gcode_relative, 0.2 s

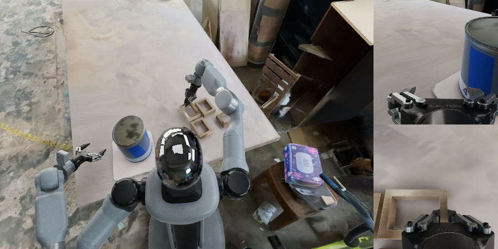R 622 -49 844, -20 38 -90, 90 43 -2, 15. L 301 440 951, 75 -33 -57, -40 -92 1, 101. Camera -190 -9 1937, 52 -3 -86, -7 -100 -1

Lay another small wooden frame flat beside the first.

T1 G91 G1 X-0.7 Y0.4 Z-3.5 A0.0 B0.0 C0.0 S0.0
